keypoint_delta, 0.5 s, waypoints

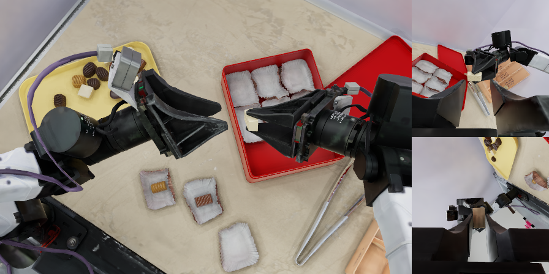R 77 526 173, -79 41 45, 3 76 -65, 20. L 10 496 172, 92 -19 35, 16 -62 -76, 47. Camera 751, 0 96 27, 100 0 0

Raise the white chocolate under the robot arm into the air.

R539494519524550495540539507 L446513517510580527475576515
